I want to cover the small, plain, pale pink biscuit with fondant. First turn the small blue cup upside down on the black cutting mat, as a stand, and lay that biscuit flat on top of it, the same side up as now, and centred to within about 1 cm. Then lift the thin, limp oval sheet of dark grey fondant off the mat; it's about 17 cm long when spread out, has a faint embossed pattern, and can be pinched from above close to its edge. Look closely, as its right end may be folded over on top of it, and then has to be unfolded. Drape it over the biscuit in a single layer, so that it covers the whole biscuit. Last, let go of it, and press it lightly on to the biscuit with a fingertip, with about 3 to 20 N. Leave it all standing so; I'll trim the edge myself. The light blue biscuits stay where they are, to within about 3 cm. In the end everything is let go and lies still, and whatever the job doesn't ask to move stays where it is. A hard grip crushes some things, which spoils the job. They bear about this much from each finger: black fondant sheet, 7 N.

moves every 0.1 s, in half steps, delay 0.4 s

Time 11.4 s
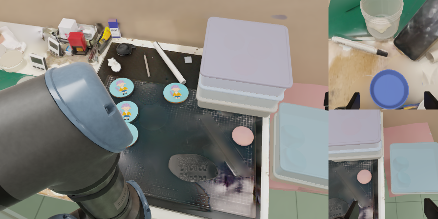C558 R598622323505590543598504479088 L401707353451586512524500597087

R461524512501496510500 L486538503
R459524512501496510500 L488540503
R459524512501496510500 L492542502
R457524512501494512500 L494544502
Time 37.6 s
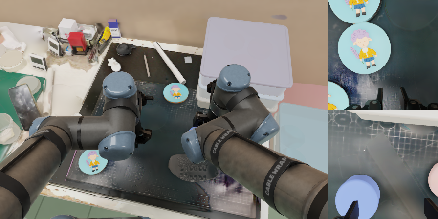C558 R548708355501600507600500491087 L477704341500600500599500489027

R548502503508512500500
R548502501508512500500
R548502501508512500500
R546502502508510500500
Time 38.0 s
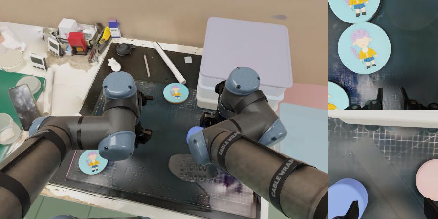C558 R553708355502600509599500487087 L477704341500600500599500489027

R544500502506510500500
R542500502506508500500
R538500502506508500500
R536500502506508500500
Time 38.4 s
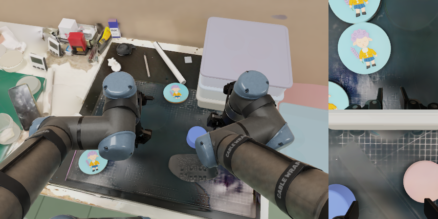C558 R558709355502599512599500483087 L477704341500600500599500489027

R530500500504506500500
R526500501
R524500501
R522498501
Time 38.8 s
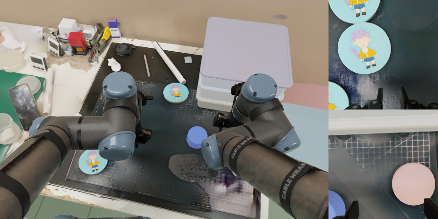C558 R564709355503599514598500479087 L477704341500600500599500489027

R520498501502502500500
R520500501
R518500501
R516500501
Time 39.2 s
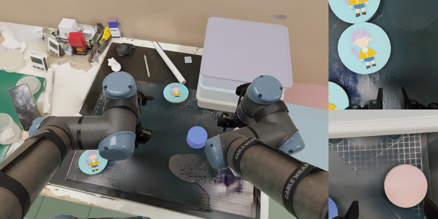C558 R567709355504599515597500477087 L477704341500600500599500489027

R514500501
R514500501
R512500501
R510500499
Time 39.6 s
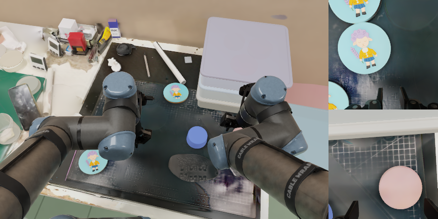C558 R569709355504599516597500477087 L477704341500600500599500489027

R510500499
R508500500502502500500
R508500500
R508500500
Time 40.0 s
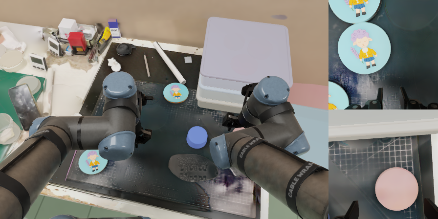C558 R571709355504599516597500477087 L477704341500600500599500489027

R508500502
R510500501
R510500501
R510500499
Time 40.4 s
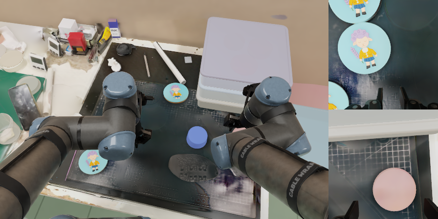C558 R572710355504599516597500476087 L477704341500600500599500489027

R508500500
R506500500
R504500500
hold
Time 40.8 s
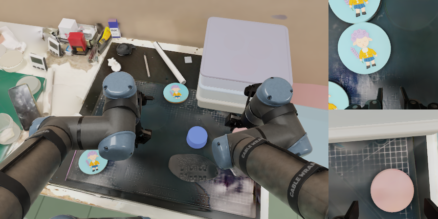C558 R573710355504598517597500476087 L477704341500600500599500489027

hold
hold
hold
hold
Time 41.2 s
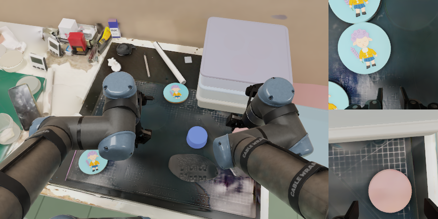C558 R574710355504598517597500476087 L477704341500600500599500489027

R500512504
R502524506
R502524506
R504530508
R504536508
R502530506
R502534506
R502536508
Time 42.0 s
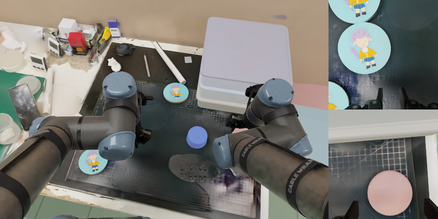C558 R574712356504598517597500476087 L477704341500600500599500489027

R502530506
R502534506
R502536506
R502530506
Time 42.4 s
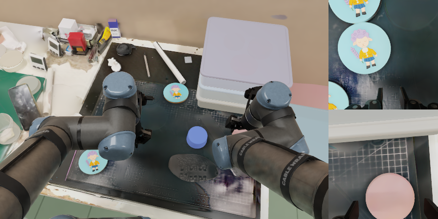C558 R574716357504598517597500476087 L477704341500600500599500489027

R500522504
R500514502
R500506500500500500468
R500504500500500500468
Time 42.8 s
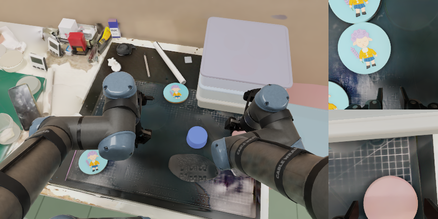C558 R575720357504598517597500476087 L477704341500600500599500489027

R500502500500500500468
hold
R500500500500500500478
R500500500500500500479
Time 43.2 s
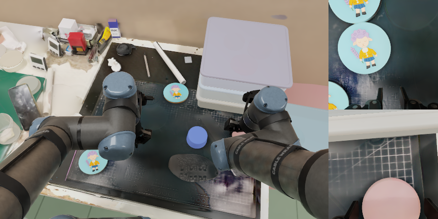C558 R575722358504598517597500476087 L477704341500600500599500489027

R500500500500500500479
R500500500500500500479
hold
hold
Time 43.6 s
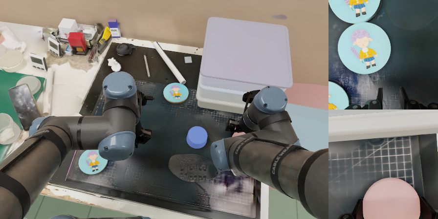C558 R575722358504598517597500476076 L477704341500600500599500489027

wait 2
R496490498
R492478498
R486468499
R482458501
R480452501
R482454501
R478456501
R474458501
R470460502
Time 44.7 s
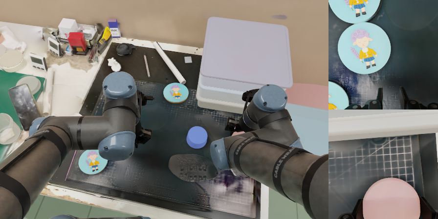C558 R573718357504599516597500476076 L477704341500600500599500489027

R466460502
R466460502
R470464502
R466472502
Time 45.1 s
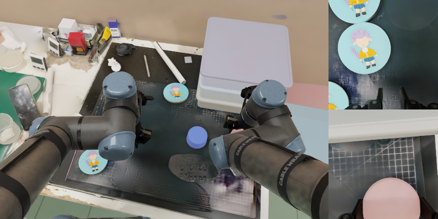C558 R571714357504599516597500476076 L477704341500600500599500489027

R462478500
R456484500
R452486499
R450488499
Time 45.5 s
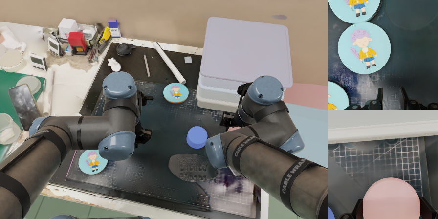C558 R568710357504599516597500476076 L477704341500600500599500489027

R456490500
R456492500
R454494500
R452496501
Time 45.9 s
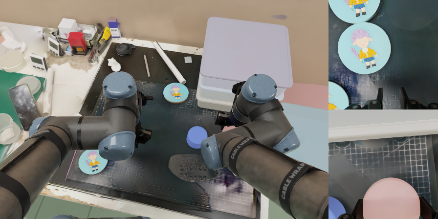C558 R562708356504599516597500476076 L477704341500600500599500489027

R450496499
R450498499
R454498498
R454498500
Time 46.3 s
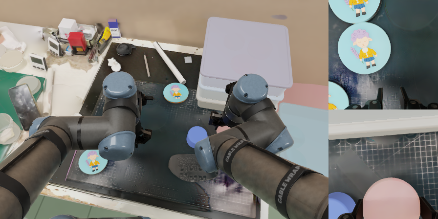C558 R557708356504599516597500476076 L477704341500600500599500489027

R454500500
R454500498
R454500498
R456500498
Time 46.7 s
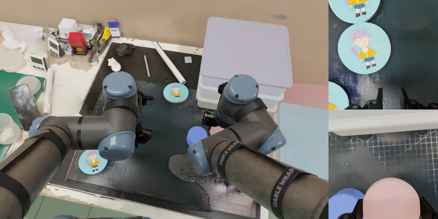C558 R551708356504599517597500476076 L477704341500600500599500489027

R460500500
R464500500
R468500500
R470500500
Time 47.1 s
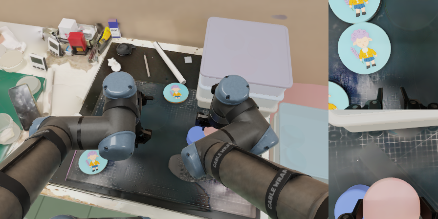C558 R546708355504599517597500476076 L477704341500600500599500489027

R472500499
R474500499
R476498501
R478498501
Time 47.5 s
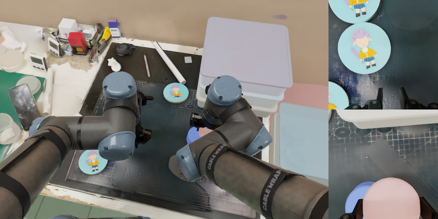C558 R542708355504599517597500476076 L477704341500600500599500489027

R480498501
R482498501
R484498501
R486498501
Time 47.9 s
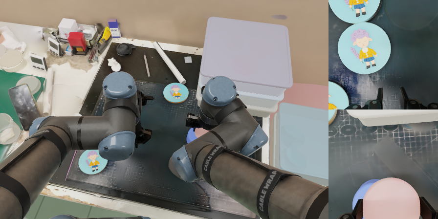C558 R539709355504599517597500476076 L477704341500600500599500489027

R486498501
R488498501
R488498501
R490500501
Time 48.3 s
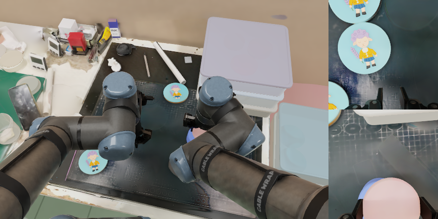C558 R537709355504599517597500476076 L477704341500600500599500489027

R490500501
R490500503
R490498503
R488498503
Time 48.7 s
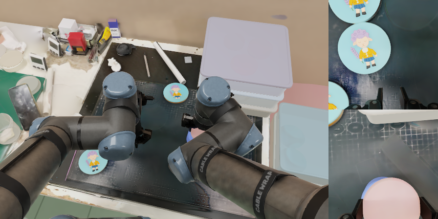C558 R536709355504599517597500476076 L477704341500600500599500489027

R488498503
R488498501
R490498501
R490498501
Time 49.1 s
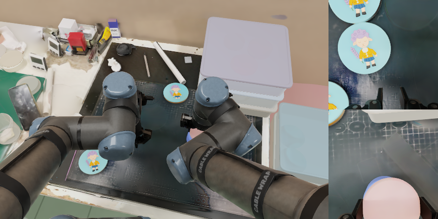C558 R535709355504599517597500476076 L477704341500600500599500489027

R494498502
R494498502
R496498502
R498498502
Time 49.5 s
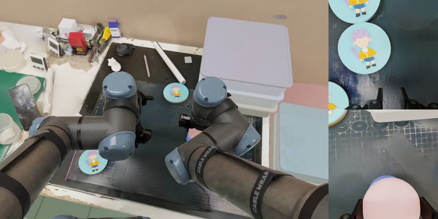C558 R534709355504599517597500476076 L477704341500600500599500489027

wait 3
R500506500
R500514500
R500514500
R502520498
R502520498
R504520498
R502516498
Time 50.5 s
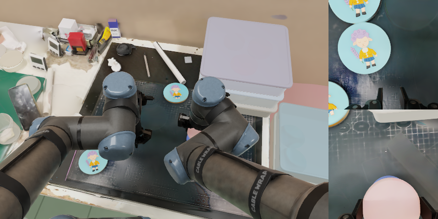C558 R533709355504598517597500476076 L477704341500600500599500489027

R502512498
R502508498500500500514
R502506498500500500512
R502504498500500500512
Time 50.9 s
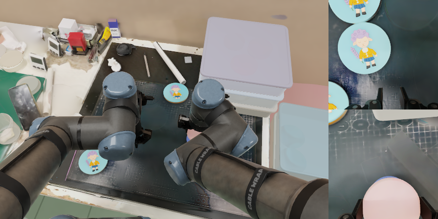C558 R533711355504598517597500476076 L477704341500600500599500489027

R502502498500500500512
R502500500500500500512
hold
hold
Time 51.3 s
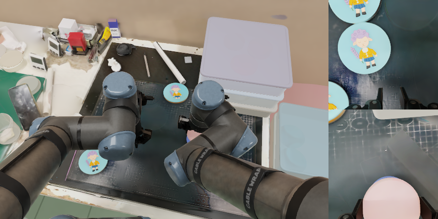C558 R533712355504598517597500476076 L477704341500600500599500489027

hold
hold
hold
hold
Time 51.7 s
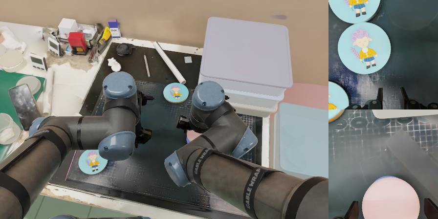C558 R533712355504598517597500476088 L477704341500600500599500489027

hold
R498488500
R498476500
R498464500
R498460500
R498468500
R498478500
R500488500
R500494500
hold
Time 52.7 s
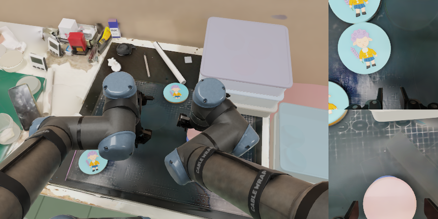C558 R533709355504598517597500476088 L477704341500600500599500489027

hold
hold
hold
R518494497
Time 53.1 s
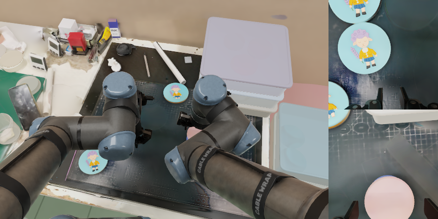C558 R533707355504598517597500476088 L477704341500600500599500489027

R567470486498504500500
R638440467498510500500
R715410435498514500500
R689424440498512500500
R727412406500516500500
R745412369500518500500
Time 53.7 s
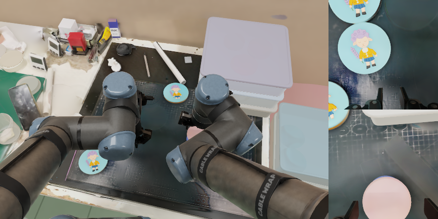C558 R538705354504598517597500475088 L477704341500600500599500489027

R698432385500514500500
R707434355500516500500
R692444338500516498500
R647460368500512498500
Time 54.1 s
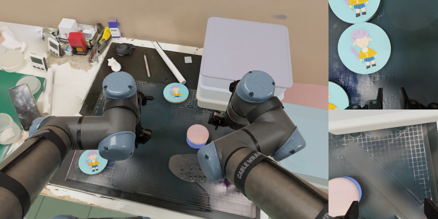C558 R560695347505599516595500470088 L477704341500600500599500489027

R629468367500512498500
R594480393500510500500
R564488423500506500500
R539494450
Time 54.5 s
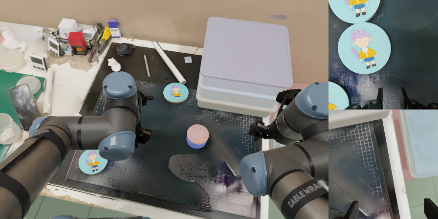C558 R589685329506598516593500463088 L477704341500600500599500489027

R521498473
R509500485
R506502492
R502502496
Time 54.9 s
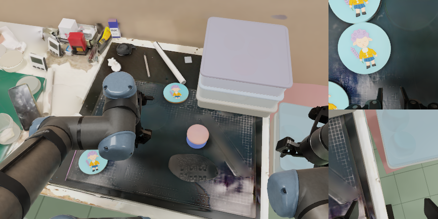C558 R599683317507598516591500459088 L477704341500600500599500489027

hold
hold
hold
hold
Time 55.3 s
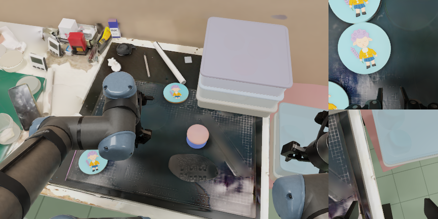C558 R601683315507598516591500459088 L477704341500600500599500489027

L514502499
L554506491
L607514476
L658522458
L691528436
L694530422
L662526425500498500500
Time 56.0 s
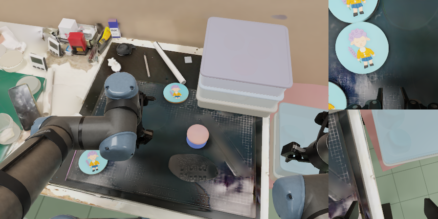C558 R600683315507598516591500459088 L480705340500600500599500489027

L613520444
L568512464
L535506480
L518504491
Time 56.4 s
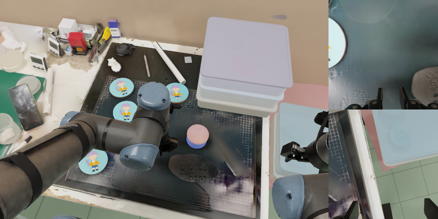C558 R600683315507598516591500459088 L502708333500600500599500489026

L508502496
L504500500
hold
hold
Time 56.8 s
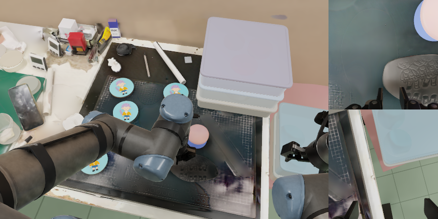C558 R600683315507598516591500459088 L510709328500600500599500489026

hold
hold
hold
L496506504
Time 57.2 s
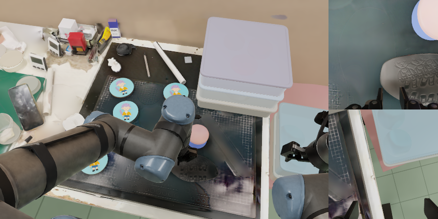C558 R600683315507598516591500459088 L511709328500600500599500490026

L492512508
L491518513500502500500
L491520513
L491522511
L492522508
L492522506
L494520506
L494520504500502500500
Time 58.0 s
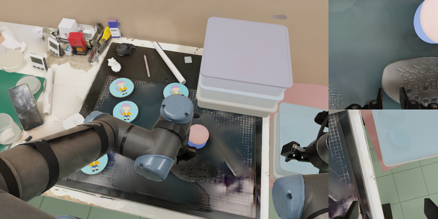C558 R600683315507598516591500459088 L510711330500600500599500489026

L494518504
L496516502
L496514500500502500493
L498512500500502500493
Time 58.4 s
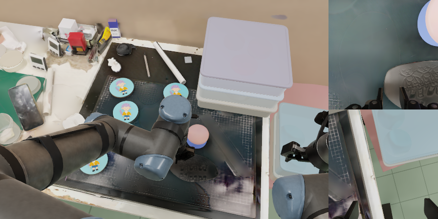C558 R600683315507598516591500459088 L509714331500600500599500489026

L498512500500500500493
L498512498
L498512498
L500510498
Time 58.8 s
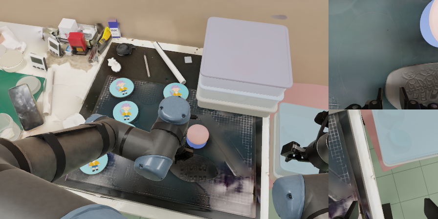C558 R600683315507598516591500459088 L509715332500600500599500488026

L500510498
L500510498
L500510498
L500510498
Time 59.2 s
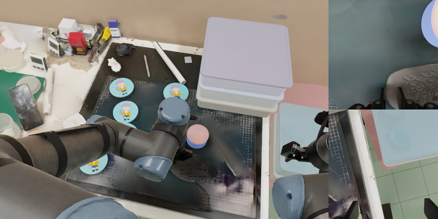C558 R600683315507598516591500459088 L508717332500600500599500488019

L500510498
L500510498
L500510498
L498508498
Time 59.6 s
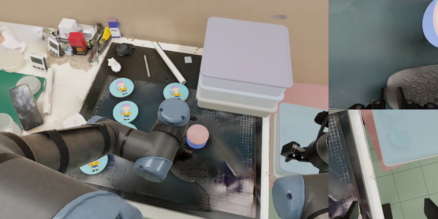C558 R600683315507598516591500459088 L508717332500600500599500488019

L498506496
L498504496
L500504498
hold
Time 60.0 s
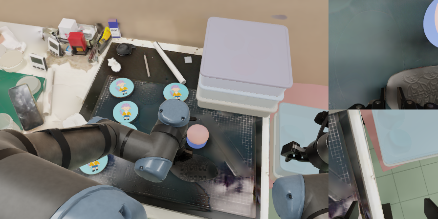C558 R600683315507598516591500459088 L508718332500600500599500488019

hold
hold
hold
hold
L500500498500500500495
